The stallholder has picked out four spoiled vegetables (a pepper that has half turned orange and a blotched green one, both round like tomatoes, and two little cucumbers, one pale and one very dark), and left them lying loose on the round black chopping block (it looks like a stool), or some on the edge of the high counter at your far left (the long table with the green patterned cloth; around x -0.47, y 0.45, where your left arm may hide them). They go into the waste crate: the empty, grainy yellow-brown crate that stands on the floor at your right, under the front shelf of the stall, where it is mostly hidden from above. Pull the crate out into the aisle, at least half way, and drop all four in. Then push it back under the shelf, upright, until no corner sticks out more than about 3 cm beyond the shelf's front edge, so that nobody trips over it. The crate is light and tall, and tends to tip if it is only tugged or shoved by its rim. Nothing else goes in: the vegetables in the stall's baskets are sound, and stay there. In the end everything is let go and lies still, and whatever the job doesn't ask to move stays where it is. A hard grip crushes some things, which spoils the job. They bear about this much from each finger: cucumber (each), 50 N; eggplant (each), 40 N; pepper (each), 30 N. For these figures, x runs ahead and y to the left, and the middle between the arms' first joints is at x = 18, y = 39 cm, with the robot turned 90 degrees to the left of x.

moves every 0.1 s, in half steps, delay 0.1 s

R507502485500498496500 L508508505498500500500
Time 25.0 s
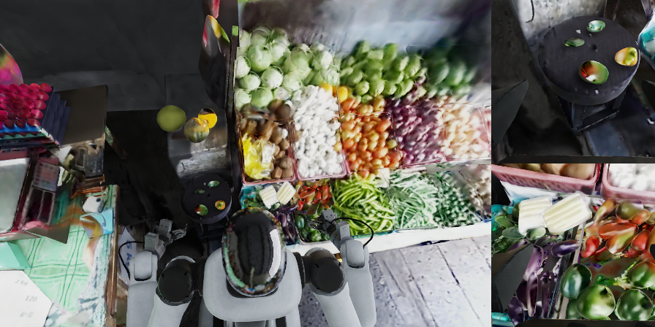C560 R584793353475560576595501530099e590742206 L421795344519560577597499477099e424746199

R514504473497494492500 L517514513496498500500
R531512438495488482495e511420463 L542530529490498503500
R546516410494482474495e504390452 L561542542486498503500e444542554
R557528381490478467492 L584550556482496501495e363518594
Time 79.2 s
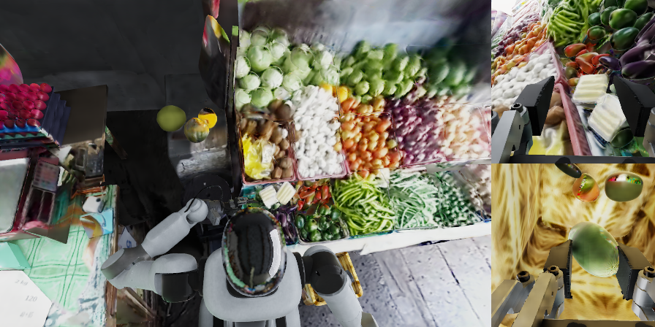C560 R629911285522597506463503593032e600762230 L515790358590539520478579443056e382758281

R502520498498496494490
R500508498
hold
hold
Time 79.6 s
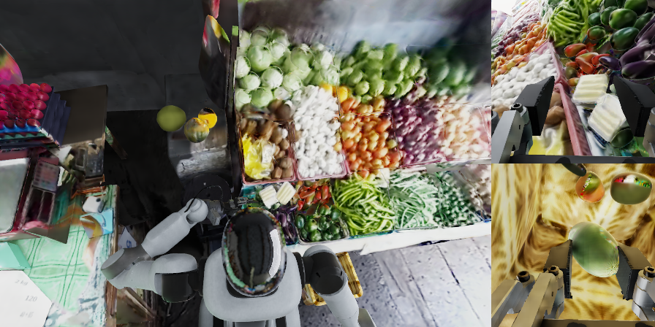C560 R629914285525597506461504592032e599765232 L515790358590539520478579443056e382758281

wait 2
R500500500500500500525
R500498500500500500525
R500488498500492498524
R500478496498486498509
R499452488496470496508
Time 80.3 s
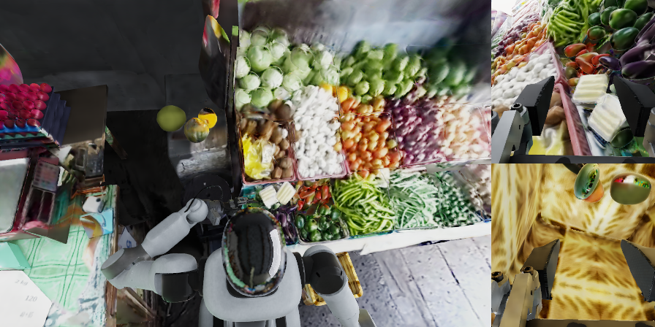C560 R629912284525597506457505590057e601761230 L515790358590539520478579443056e382758281

R497430488494454494506
R494418476491444493512
R492414475491440493509
R495434454491438493513
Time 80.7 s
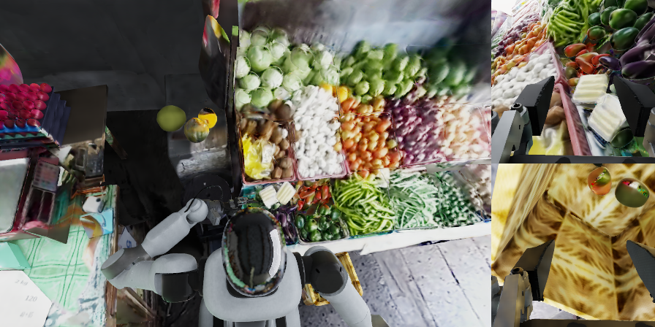C560 R630896280528595511428514568069e611748226 L515790358590539520478579443056e382758281

R500454440491436493509
R507480411487438493513e553432514
R517496400487438491509e544450519
R522504392487438491513
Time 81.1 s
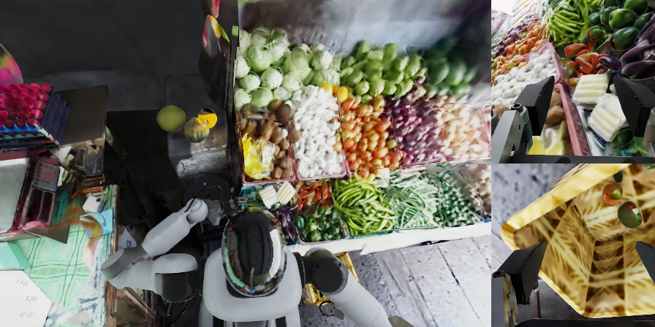C560 R632890267528594519406522527083e621735226 L515790358590539520478579443056e382758281

R522508386487440491509
R523544398489444491511
R521580408491450493508
R514616451498472496505
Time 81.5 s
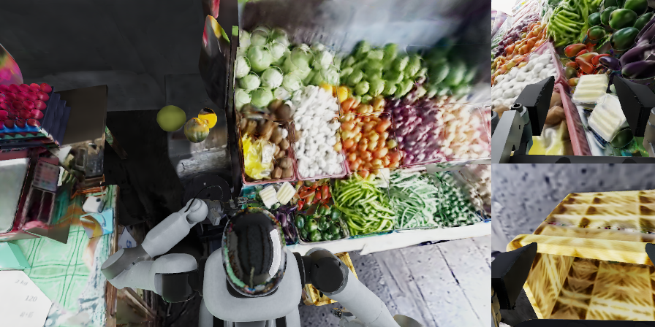C560 R635899249524594525405528485096e619739229 L515790358590539520478579443056e382758281

R515636483502492498500
R508628521508498499500
R510612529508498497500
R514574523504498496500
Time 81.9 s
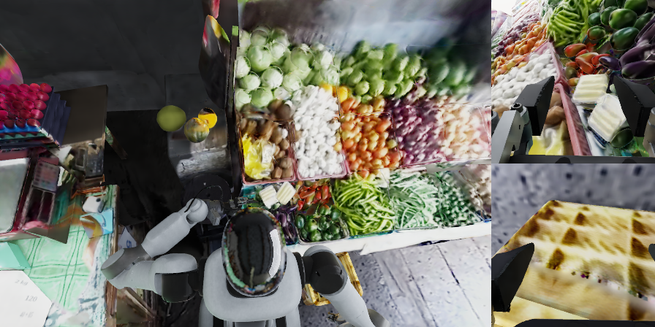C560 R634924252521592532406528482097e604763236 L515790358590539520478579443056e382758281

R513542513502498496500
R518514501
R511504491
R506500494
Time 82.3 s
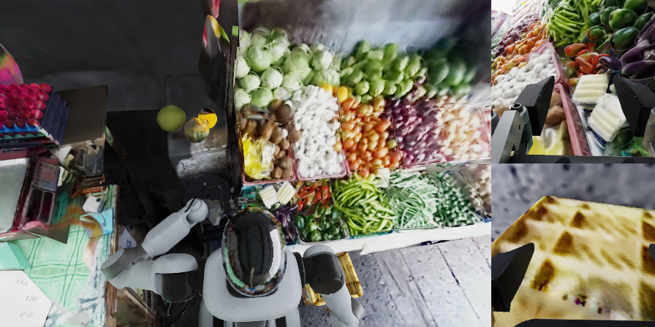C560 R635929254523592533406530482097e594775245 L515790358590539520478579443056e382758281

hold
hold
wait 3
R495500514
R490500529498500502500
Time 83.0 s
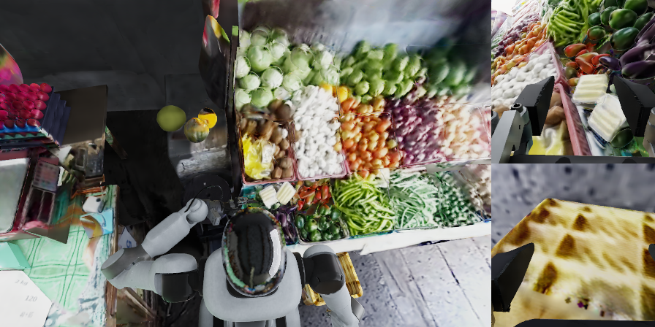C560 R635930254523592532406530482097e595774245 L515790358590539520478579443056e382758281

R491498541
R493498547
R494498557504502500500
R497496568506500502500
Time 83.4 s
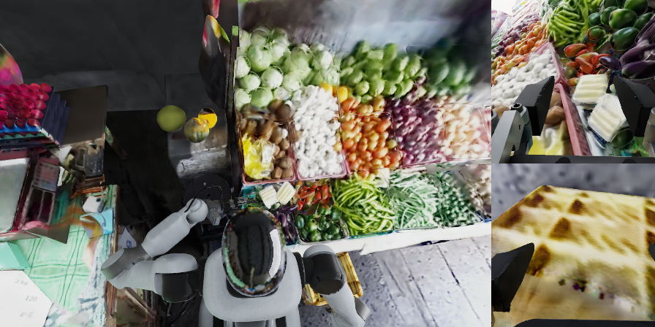C560 R633930260522593531406529481097e598772245 L515790358590539520478579443056e382758281

R497494592512498501500e522498526
R494496605514498503500e518502533
R490496607514498503500
R492496605512498503500
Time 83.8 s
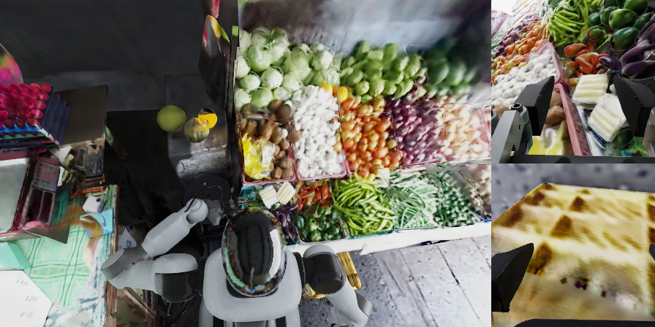C560 R633929274521591536406529482098e601772248 L515790358590539520478579443056e382758281

R492496603512498501500
R496494603512498501500
R493494601512500503500
R495492601514500503500
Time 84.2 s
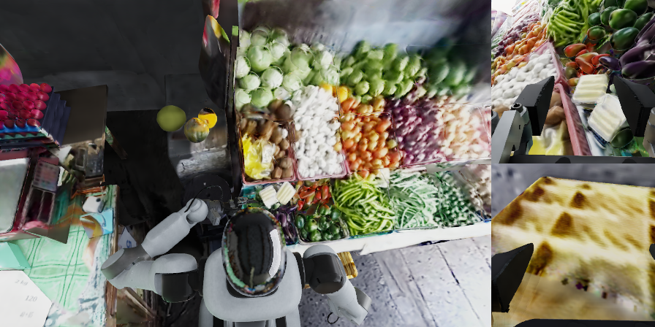C560 R631930289519589540406528482098e602773253 L515791358590539520478579443056e382758281

R496492605514500501500
R498492602512500501500
R495492601512500501500
R497492600512500501500
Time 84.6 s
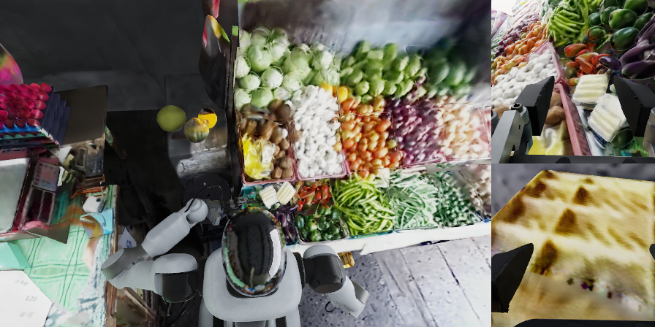C560 R631929305518587546406528483098e601775259 L515791358590539520478579443056e382758281

R497492596512500501500
R495492597512500501500
R496492585512500501500
R497492570510500501500
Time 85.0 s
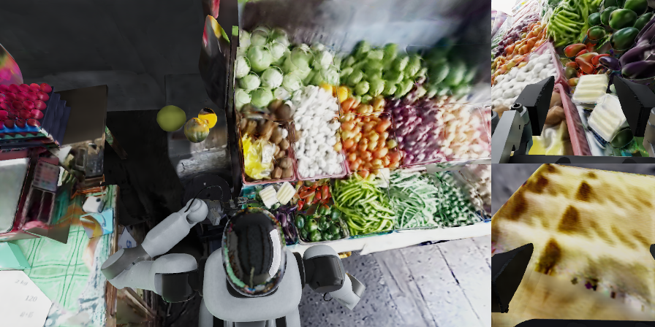C560 R630929319517584551406529484099e599777264 L515791358590539520478579443056e382758281

R499492542506500502500
R500494524
R500494504
R501494490
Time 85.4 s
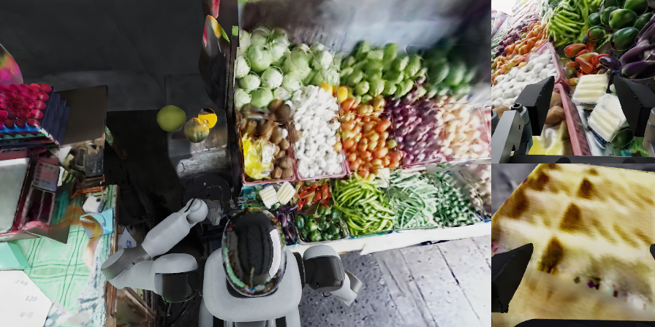C560 R630928322517584552405529484099e599778266 L515791358590539520478579443056e382758281

R504492452
R510492413
R514480395
R513466401
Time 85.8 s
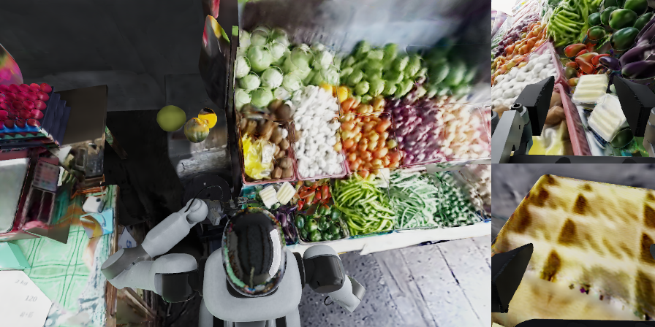C560 R630926308516583553405528485099e601775259 L515791358590539520478579443056e382758281

R507468435
R501478462e524474474
R499488490
R502496496
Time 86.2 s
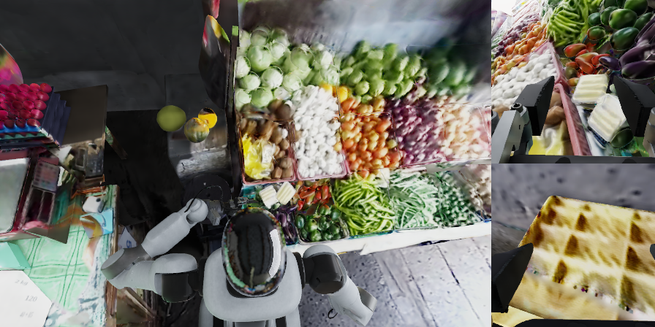C560 R631922299517583553405528485099e606770251 L515791358590539520478579443056e382758281

hold
hold
hold
hold
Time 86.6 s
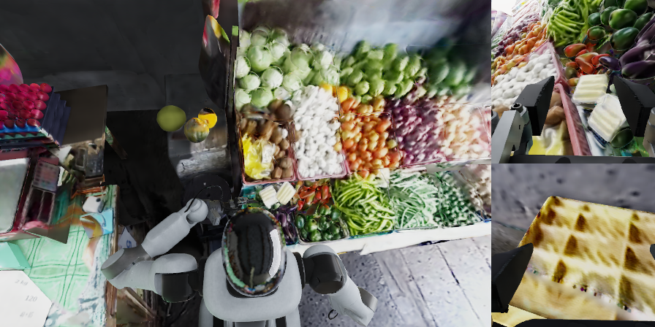C560 R631922299516583553405528485099e606769251 L515791358590539520478579443056e382758281

hold
hold
hold
hold
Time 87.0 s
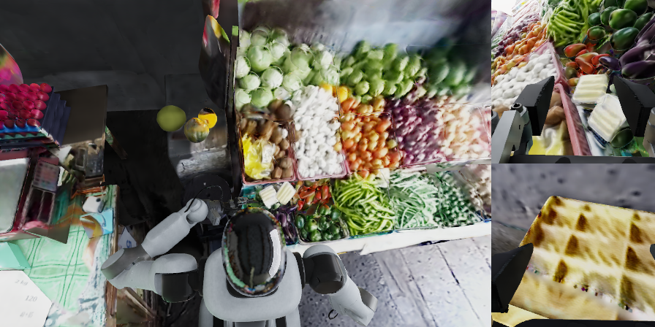C560 R631921299517583553405529485099e606769251 L515791358590539520478579443056e382758281

hold
hold
hold
hold
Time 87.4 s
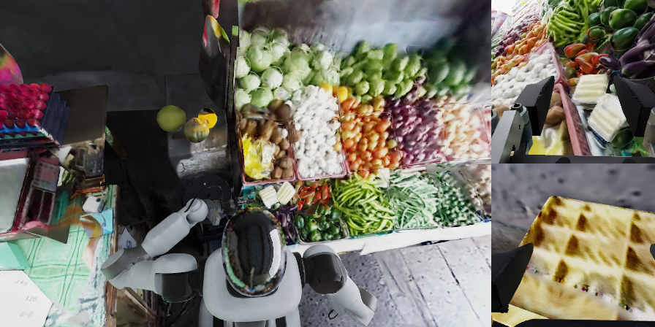C560 R631921299517583553405529485099e606769251 L515791358590539520478579443056e382758281

done
